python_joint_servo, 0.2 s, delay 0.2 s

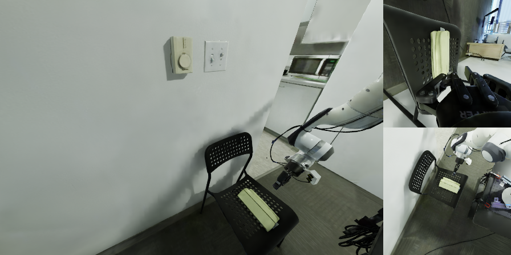R joints -25 70 -2 -94 58 116 -76, 484 -69 -152, 2 81 -58, 2 58 81, 27. Camera 334 547 492, 76 -41 -51, -48 -88 -1
arm.servo_j([-0.445, 1.228, -0.029, -1.640, 1.011, 2.019, -1.324])
arm.gripper.move(0.027)

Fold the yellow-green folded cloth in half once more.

arm.servo_j([-0.443, 1.226, -0.029, -1.636, 1.011, 2.018, -1.322])
arm.gripper.move(0.026)
